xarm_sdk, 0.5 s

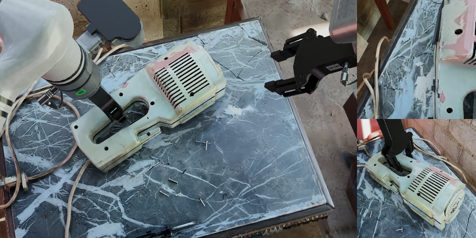R 403 -204 152, 31 53 -79, 87 -49 1, 45. L 456 40 56, 11 -18 -98, -90 -43 -3, 41. Camera 119 21 790, 36 -10 -93, -26 -96 0
right.set_servo_cartesian([402.7, -204.4, 152.1, 179.6, -37.8, 60.8])
right.set_gripper_position(619)
left.set_servo_cartesian([455.5, 39.8, 55.5, -178.3, -12.0, -65.0])
left.set_gripper_position(565)

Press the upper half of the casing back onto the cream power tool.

right.set_servo_cartesian([402.5, -204.2, 152.1, 179.5, -37.8, 60.8])
right.set_gripper_position(630)
left.set_servo_cartesian([454.6, 39.8, 61.9, -178.1, -11.7, -65.1])
left.set_gripper_position(516)
